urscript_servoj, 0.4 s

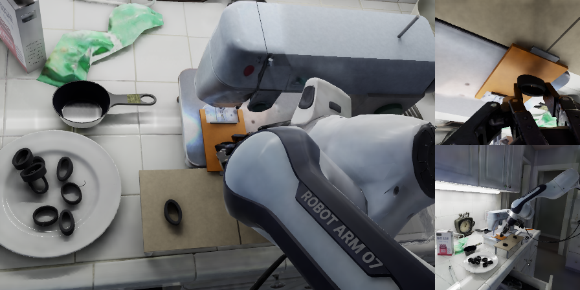R joints -9 26 7 -107 34 157 -61, 738 -14 107, 45 26 -85, -49 87 0, 31. Camera 457 198 709, 41 -27 -87, -12 -96 25
servoj([-0.1655, 0.4619, 0.1235, -1.8719, 0.5900, 2.7349, -1.0675])
rq_move(167)

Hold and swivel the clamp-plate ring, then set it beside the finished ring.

servoj([-0.1648, 0.4514, 0.1252, -1.8752, 0.5943, 2.7345, -1.0652])
rq_move(254)
